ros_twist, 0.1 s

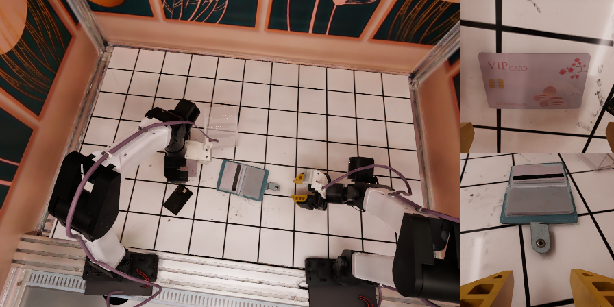R 224 -184 46, 20 84 -50, 97 -24 -1, 40. L 305 162 40, -1 1 -100, -100 -5 1, 95. Camera 17 12 868, 36 0 -93, 2 -100 1

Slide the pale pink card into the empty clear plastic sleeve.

right_twist: {linear: {x: 0.000, y: 0.000, z: 0.000}, angular: {x: 0.00, y: 0.00, z: 0.00}}
right_gripper: {position: 0.040}
left_twist: {linear: {x: 0.002, y: 0.001, z: -0.010}, angular: {x: 0.00, y: 0.00, z: 0.00}}
left_gripper: {position: 0.095}
